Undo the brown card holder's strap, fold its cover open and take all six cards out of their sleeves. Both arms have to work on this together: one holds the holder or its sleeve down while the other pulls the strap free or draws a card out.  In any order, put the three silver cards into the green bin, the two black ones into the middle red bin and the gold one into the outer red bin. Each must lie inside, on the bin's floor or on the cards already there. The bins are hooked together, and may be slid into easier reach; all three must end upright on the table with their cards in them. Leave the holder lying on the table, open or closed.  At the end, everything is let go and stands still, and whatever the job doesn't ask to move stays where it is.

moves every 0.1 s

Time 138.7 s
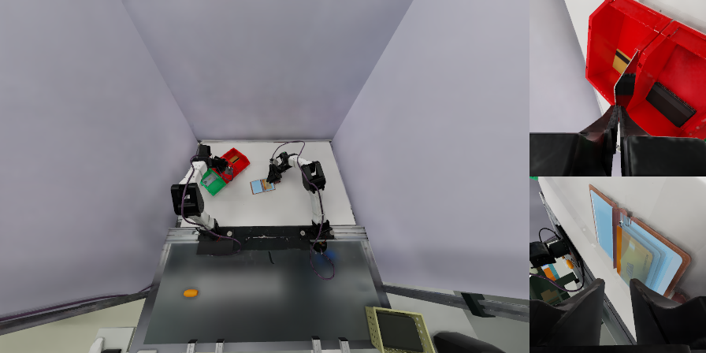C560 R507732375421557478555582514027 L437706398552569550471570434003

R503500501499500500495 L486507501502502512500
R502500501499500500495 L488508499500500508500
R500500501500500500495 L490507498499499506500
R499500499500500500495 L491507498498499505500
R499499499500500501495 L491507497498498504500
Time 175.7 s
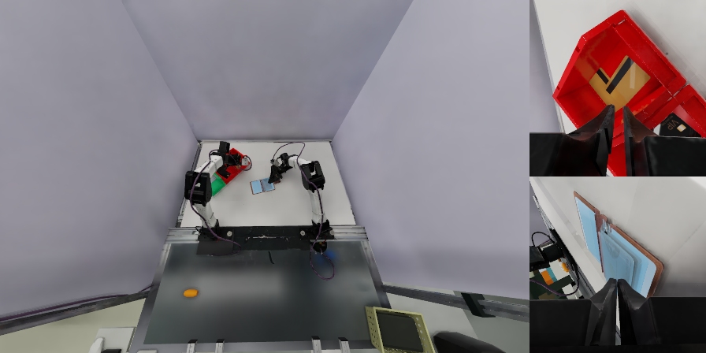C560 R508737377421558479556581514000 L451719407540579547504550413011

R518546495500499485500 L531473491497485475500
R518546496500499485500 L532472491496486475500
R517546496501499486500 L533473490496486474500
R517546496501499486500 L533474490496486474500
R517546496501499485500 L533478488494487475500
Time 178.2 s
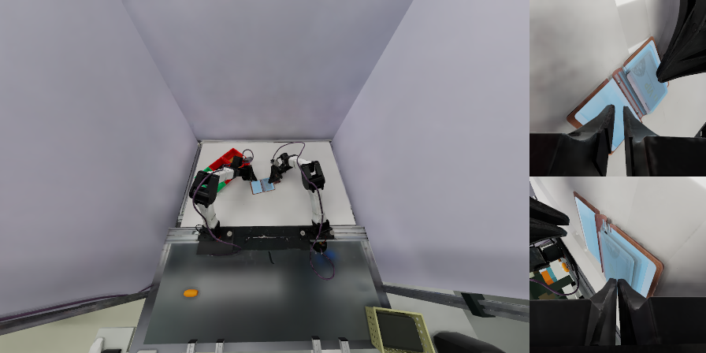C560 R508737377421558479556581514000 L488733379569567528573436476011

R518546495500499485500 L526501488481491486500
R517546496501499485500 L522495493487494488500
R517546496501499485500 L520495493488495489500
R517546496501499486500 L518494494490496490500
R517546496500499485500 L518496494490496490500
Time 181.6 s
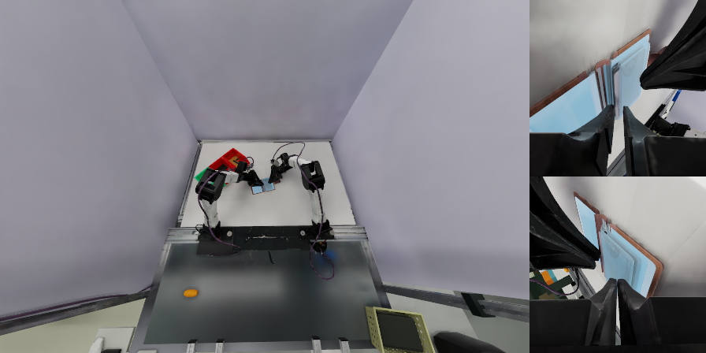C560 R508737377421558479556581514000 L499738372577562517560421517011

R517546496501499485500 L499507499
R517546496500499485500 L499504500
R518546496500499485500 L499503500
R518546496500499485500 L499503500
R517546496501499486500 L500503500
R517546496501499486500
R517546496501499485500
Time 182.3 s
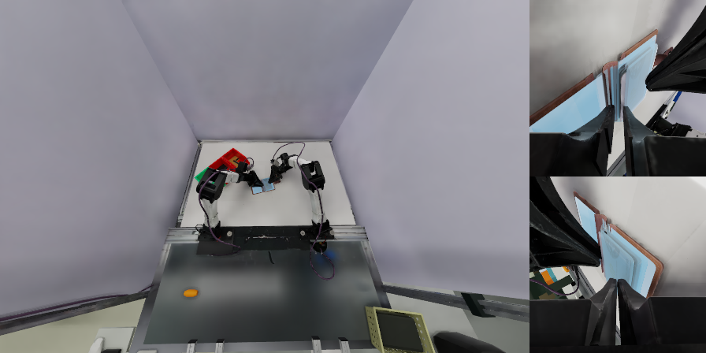C560 R508737377421558479556581514000 L498739372576562516560422517011

R517546495500499485500
R518546495500499485500
R518546495500499485500
R517546496501499485500 L501500500
R517546496501499485500 L502500500
R517546496501499485500
R517546496500499485500
R518546496500499485500
R517546496500499485500
R517546496501499485500
R517546496501499486500
R517546496501499486500
R517546496501499485500
R517546495500499485500
R518546495500499485500
R518546495500499485500 L501500501
R517546496500499485500
R517546496501499485500
R517546496501499485500
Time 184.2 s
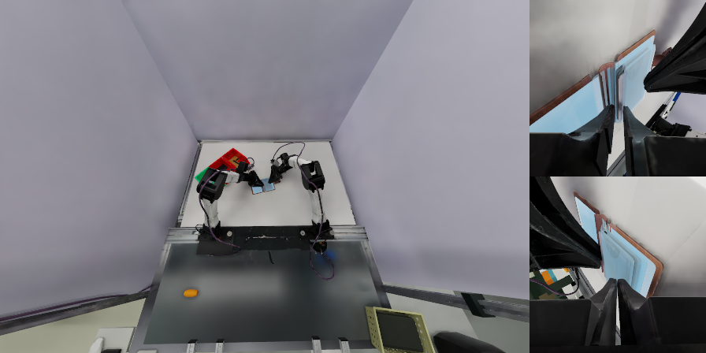C560 R508737377421558479556581514000 L499739372576562517560422517011

R517546496501499486500
R517546496501499485500
R517546496500499485500
R518546495500499485500
R517546495500499485500
R517546496501499485500 L500500500500500500489
R517546496501499485500 L500500500500500500489
R517546496501499485500
R517546496500499485500
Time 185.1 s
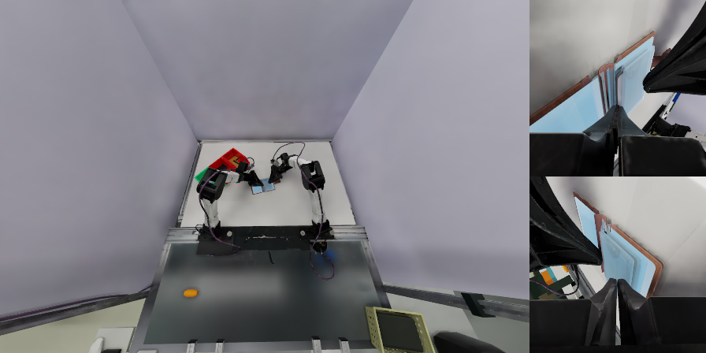C560 R508737377421558479556581514000 L499739372576562517560422517000

R517546495500499485500
R517546496500499485500
R517546496501499486500
R517546496501499486500
R517546496501499486500
R517546495500499485500
R517546495500499485500
R517546495500499485500
R517546496500499485500
R517546496500499485500
R517546496501499485500 L499500500500500500514
R517546496501499486500 L499500500500500500510
R517546496501499486500 L499501500500500500509
R517546496500499485500
R517546495500499485500
R517546495500499485500
R517546496501499485500
R517546496501499486500
R517546496501499485500
R517546495500499485500
R517546495500499485500
R517546495500499485500
R517546496500499485500
R517546496501499485500
R517546496501499486500 L501500499
R517546496501499486500
R517546496500499485500
R517546495500499485500
R517546495500499485500
R517546496501499485500
R517546496501499485500
R517546496501499485500
R517546496500499485500
R517546495500499485500
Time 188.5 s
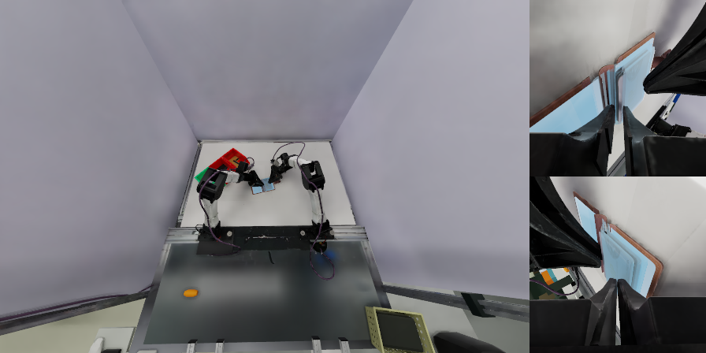C560 R508737377421558479556581514000 L499739373576562517560422517011

R517546496500499485500 L500500499500501500490
R517546496501499485500 L500500499500501500490
R517546496501499486500
R517546496501499486500
R517546496500499485500
R517546495500499485500
R517546495500499485500
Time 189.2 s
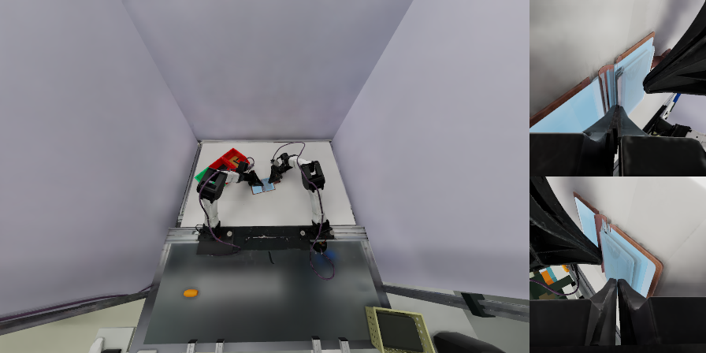C560 R508737377421558479556581514000 L499739373577562517560422517000

R517546496501499485500
R517546496501499485500
R517546496501499485500
R517546496500499485500
R517546495500499485500
R517546495500499485500
R517546496501499485500
R517546496501499485500 L500500500499500501514
R517546496501499485500 L500500500499500501510
R517546496500499485500 L500500500499500501509
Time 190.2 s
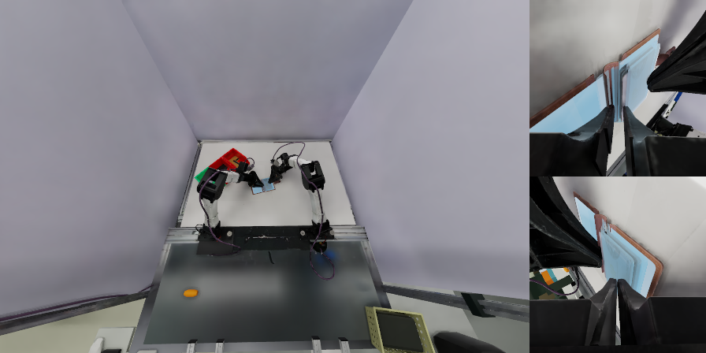C560 R508737377421558479556581514000 L499740371576563515561423518012

R517546495500499485500 L501497503
R517546496500499485500 L501496504
R517546496501499485500 L502497504
R517546496501499486500 L501497504
R517546496501499486500 L501498503
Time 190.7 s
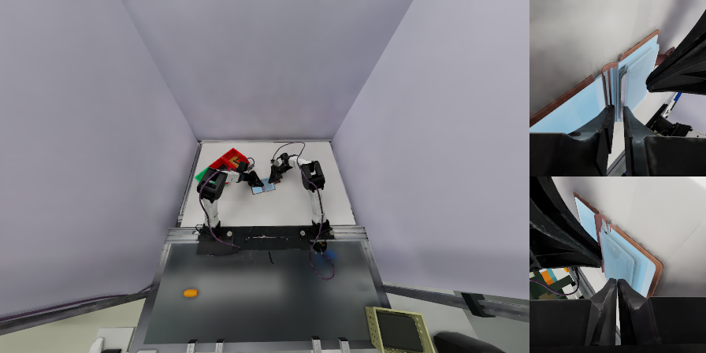C560 R508737377421558479556581514000 L499739372576563515561423518011

R517546496500499485500 L501498502
R517546495500499485500 L501499502
R517546495500499485500 L501499502
R517546496501499485500 L501499502
R517546496501499485500 L501499502
R517546496501499485500 L500499502
R517546496500499485500
R518546495500499485500 L501499501
R517546496500499485500
R517546496501499485500
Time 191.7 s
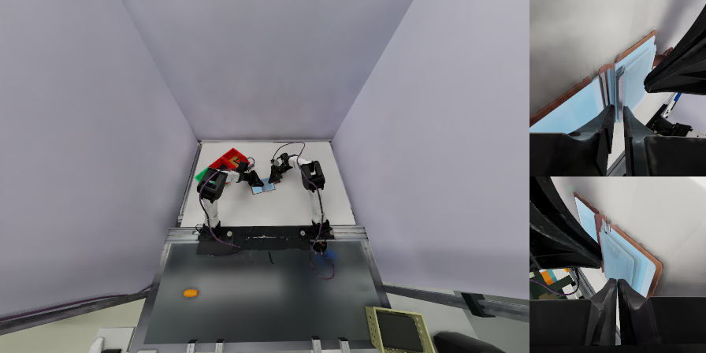C560 R508737377421558479556581514000 L499739372576563516561422517011

R517546496501499486500
R517546496501499486500
R517546496500499485500
R517546495500499485500
R517546495500499485500
R517546496501499485500
R517546496501499485500
R517546496501499485500 L500499500500500499489
R517546496500499485500 L500500500500500499489
R517546495500499485500
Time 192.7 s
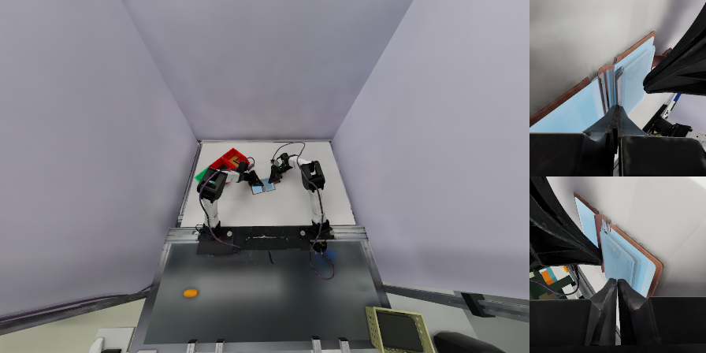C560 R508737377421558479556581514000 L499739372576563516560422517000

R517546496500499485500
R517546496501499485500
R517546496501499486500
R517546496501499486500
R517546496500499485500
R517546495500499485500
R517546495500499485500
R517546496501499485500
R517546496501499485500
R517546496501499485500
R517546496500499485500
R517546495500499485500 L500500500500500500514
R517546495500499485500 L500500500500500500510
R517546496501499485500 L500500499500500500509
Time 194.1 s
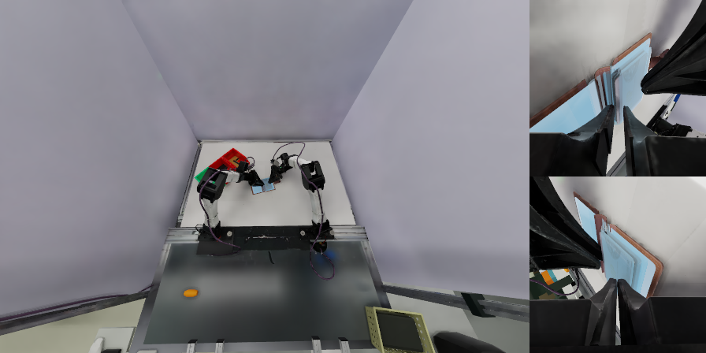C560 R508737377421558479556581514000 L500738373577562517560421515012

R517546496501499485500 L499502497
R517546496501499485500 L499503496
R517546496500499485500 L499503496
R517546496500499485500 L498503496
R517546496500499485500 L498503496
R517546496501499486500 L499503496
R517546496501499486500 L499502497
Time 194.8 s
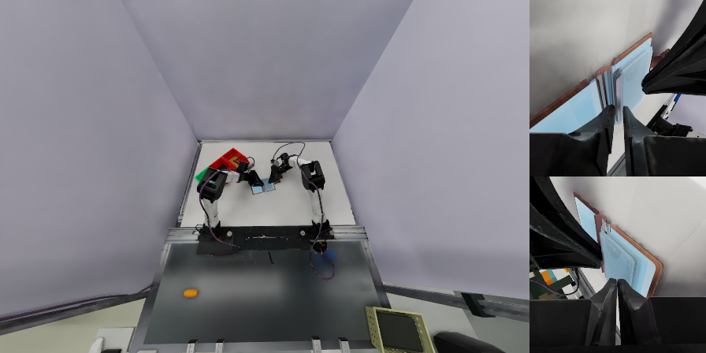C560 R508737377421558479556581514000 L500739373577562517560421516011

R517546496501499485500
R517546495500499485500
R517546495500499485500
R517546495500499485500
R517546496500499485500
R517546496501499485500
R517546496501499485500 L501499501
R517546496501499486500
R517546496500499485500
R517546495500499485500
R517546495500499485500
R517546496501499485500
R517546496501499486500
R517546496501499485500
R517546495500499485500
R517546495500499485500
R517546495500499485500
R517546496500499485500
R517546496501499485500
R517546496501499485500
R517546496501499485500
R517546496500499485500
R517546495500499485500
R517546496500499485500
R517546496501499485500
R517546496501499486500
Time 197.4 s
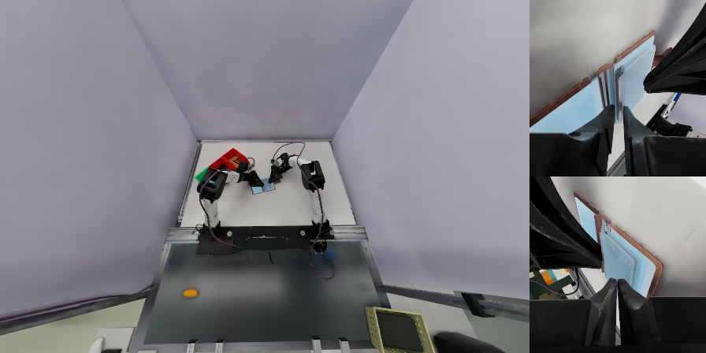C560 R508737377421558479556581514000 L500739372577562516560422517011

R517546496501499486500 L501500501500500500490
R517546496501499485500 L501500501500500500490
R517546495500499485500
R517546495500499485500
R517546495500499485500
R517546496500499485500
R517546496501499485500
R517546496501499485500
R517546496501499485500
R517546496500499485500
R517546495500499485500
R517546496500499485500
R517546496501499485500
R517546496501499486500
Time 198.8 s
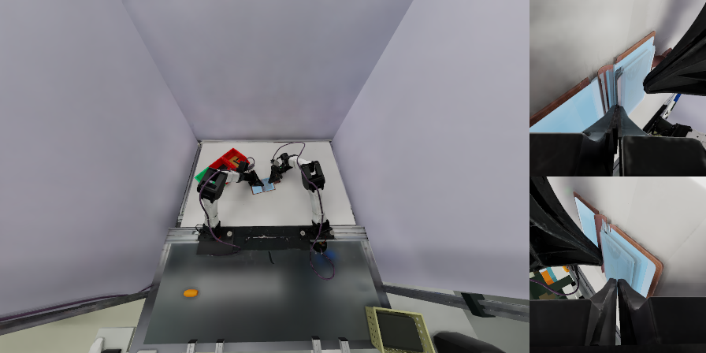C560 R508737377421558479556581514000 L500739372576563516560422517000

R517546496501499486500 L500500500501500500514
R517546496500499485500 L500500500501500500510
R517546495500499485500 L500500500501500500509
R517546495500499485500
R517546496501499485500
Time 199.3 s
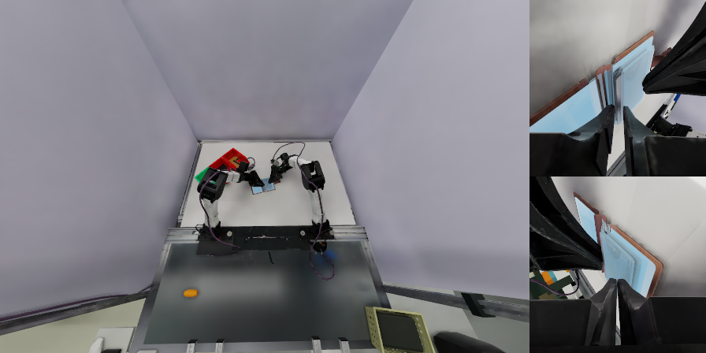C560 R508737377421558479556581514000 L500739372576562516560422516012

R517546496501499485500
R517546496501499485500
R517546496500499485500
R517546495500499485500
R517546495500499485500
R517546496501499485500
R517546496501499485500
R517546496501499485500
R517546496500499485500
R517546495500499485500 L500500499499500500489
R517546496500499485500 L500500499499500500489
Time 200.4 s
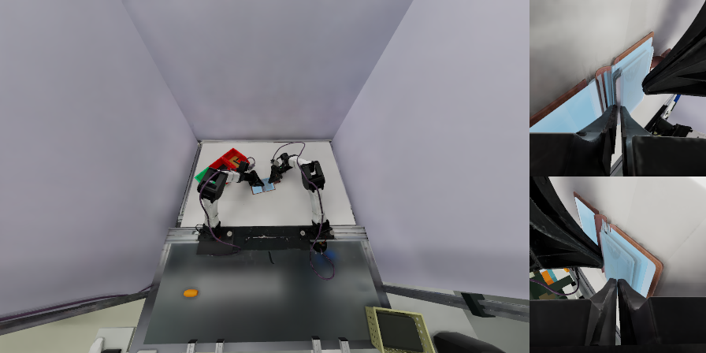C560 R508737377421558479556581514000 L500739372576562516560422516004

R517546496501499485500 L500500499500500500495
R517546496501499485500
R517546496501499485500
R517546496501499485500
R517546496500499485500
R517546495500499485500
R517546495500499485500
R517546496501499485500
R517546496501499485500
R517546496501499485500
R517546496500499485500
R517546496500499485500
R517546495500499485500
R517546496501499485500 L499500500499500500514
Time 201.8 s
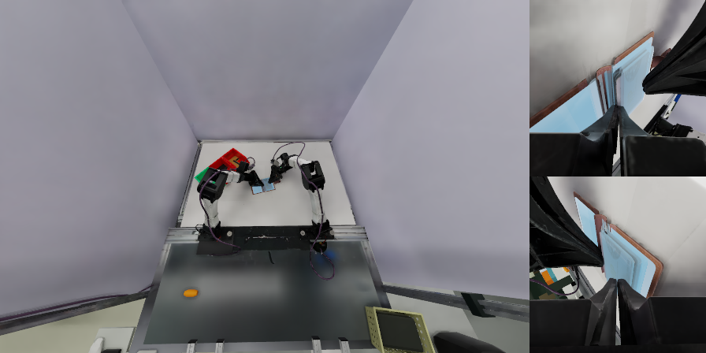C560 R508737377421558479556581514000 L500739372576562517560422516002

R517546496501499485500 L499500500499500500509
R517546496501499485500 L500500500499500500508
R517546496501499485500
R517546496500499485500
R517546496500499485500
R517546496500499485500
R517546496501499485500 L502499501
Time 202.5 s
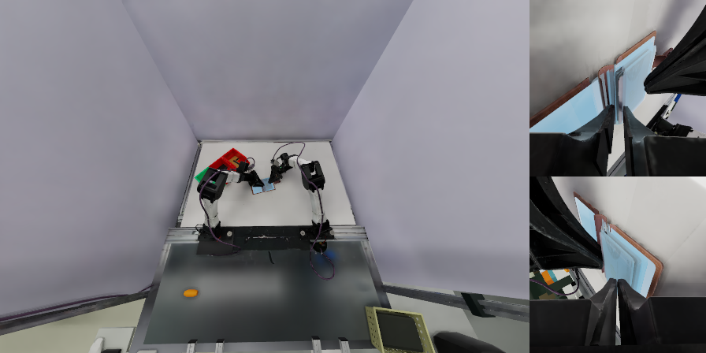C560 R508737377421558479556581514000 L500739372576563516560422517011

R517546496501499486500 L503499501501501500500
R517546496501499486500 L503498501
R517546496501499485500 L502498502
R517546495500499485500 L502498502
R517546495500499485500 L502498502
R517546495500499485500 L502498503
R517546495500499485500 L502498503
R517546496501499485500 L502498502
R517546496501499485500 L502499501
R517546496501499485500
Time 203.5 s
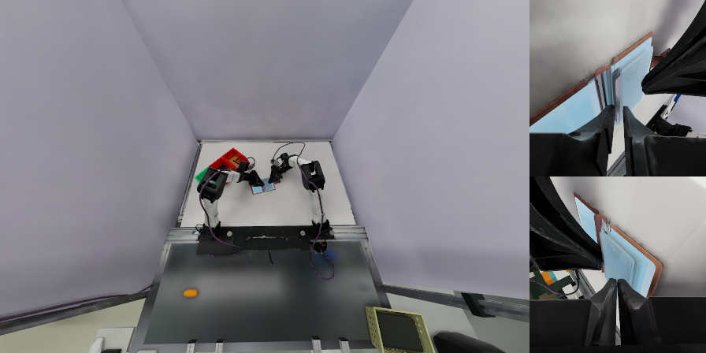C560 R508737377421558479556581514000 L500739372576563516560422516011

R517546495500499485500
R517546495500499485500
R517546495500499485500
R517546496500499485500 L500502501
R517546496501499485500 L500504501
R517546496501499485500 L500504501
R517546496501499485500 L500504501
R517546496500499485500 L500504501
R517546496500499485500 L500503501
R517546496500499485500 L500503501
R517546496501499486500 L500502501
R517546496501499485500 L500502501
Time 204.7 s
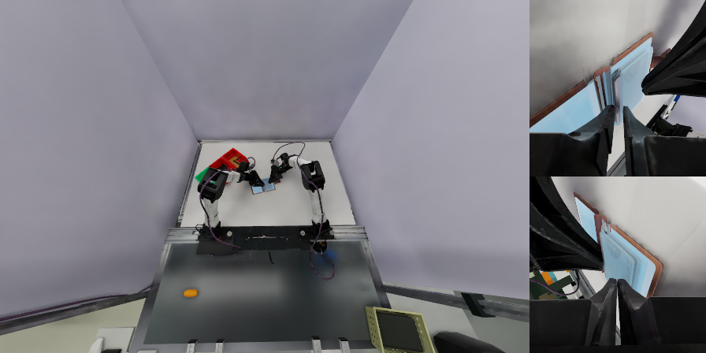C560 R508737377421558479556581514000 L501739373577562516560422516011

R517546496501499485500 L500502501
R517546495500499485500 L500502500
R517546495500499485500 L500502500
R517546495500499485500 L499502500
R517546496501499485500 L499502500
R517546496501499485500 L499502500
R517546496501499485500 L499502500
R517546496500499485500 L499502500
R517546495500499485500 L499502500
R517546495500499485500 L499502500499500500489
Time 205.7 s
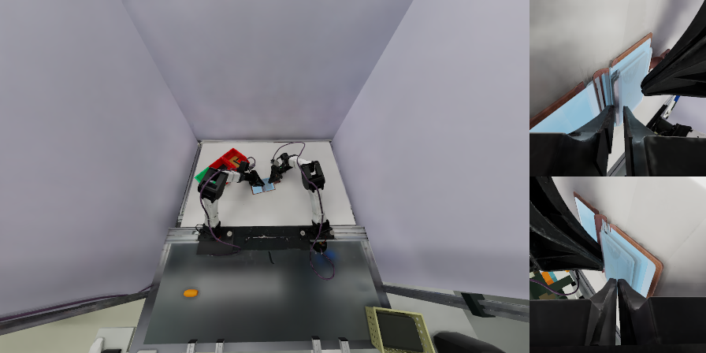C560 R508737377421558479556581514000 L501739373577562516560421515010

R517546496501499485500 L499502500499500500489
R517546496501499485500 L499502499499500501492
R517546496501499485500 L499502499499500501493
R517546496500499485500 L499503499499499501493
R517546495500499485500 L499502499
R517546496500499485500 L499503499
R517546496501499485500 L499502499
R517546496501499485500 L499503499
R517546496501499485500 L499503499
R517546496501499485500 L499502499
R517546496500499485500 L499502499
R517546496500499485500 L499502499
R517546496500499485500 L499503499499499501514
R517546496501499485500 L499502499
R517546496501499486500 L499502499
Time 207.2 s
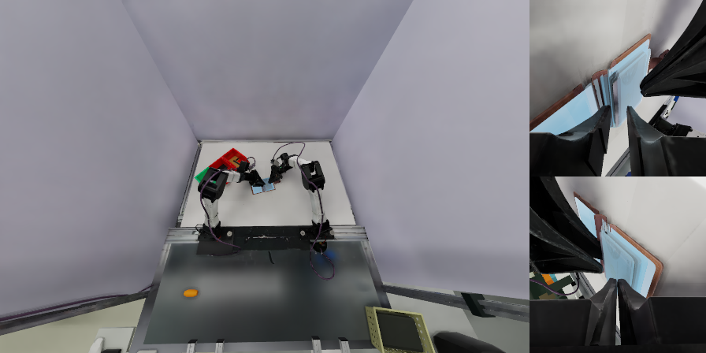C560 R508737377421558479556581514000 L501739373577561516560421515020

R517546496501499485500 L499502498498500501491
R517546496501499485500 L498502498498500501490
R517546495500499485500 L499501498498500501492
R517546495500499485500 L499501497
R517546495500499485500 L498501497
R517546495500499485500 L498501497
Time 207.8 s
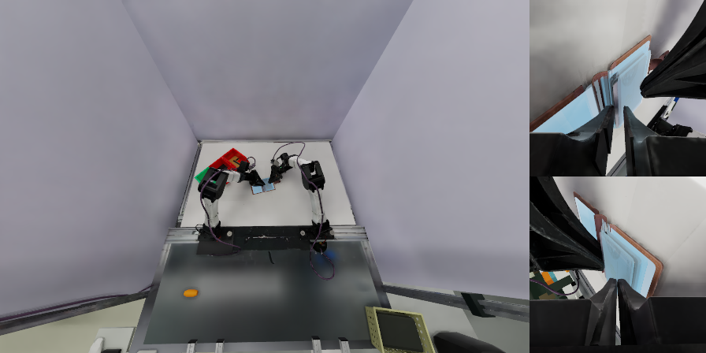C560 R508737377421558479556581514000 L501739373577562516560421515012

R517546496501499485500 L495501497
R517546496501499485500 L493502496498499501500
R517546496501499485500 L492502496
R517546496500499485500 L494502494
R517546495500499485500 L494502494
R517546495500499485500 L494502494
R517546496501499485500 L494502494
R517546496501499485500 L494502494
R517546496501499485500 L494502494
R517546496500499485500 L495502495
R517546495500499485500 L495501495
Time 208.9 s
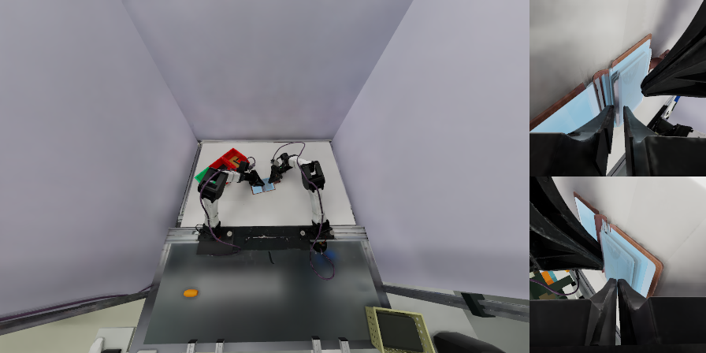C560 R508737377421558479556581514000 L500739373577562517560421515012

R517546496500499485500 L496502496
R517546496501499485500 L498502498
R517546496501499485500 L502499501
R517546496501499485500 L502498502
R517546496501499485500 L502498502
R517546496500499485500 L502498502
R517546495500499485500 L502498502
R517546495500499485500 L502498501
R517546496501499485500 L502498501
R517546496501499485500 L502499501
R517546496501499485500 L502499501
R517546496501499485500 L502499501
R517546496500499485500 L502499501
R517546495500499485500 L501499501
R517546495500499485500
R517546496501499485500 L501499502
R517546496501499485500 L501499501
R517546496501499485500 L503498502
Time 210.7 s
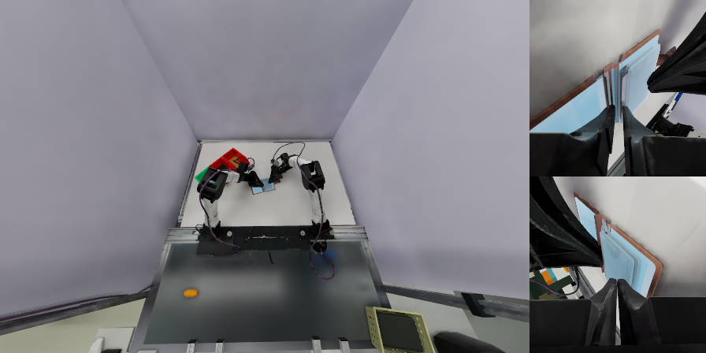C560 R508737377421558479556581514000 L499740372576563515561423517010

R517546496500499485500 L505498503
R517546495500499485500 L505498503
R517546495500499485500 L504498504
R517546496501499485500 L504498504
R517546496501499485500 L504498504
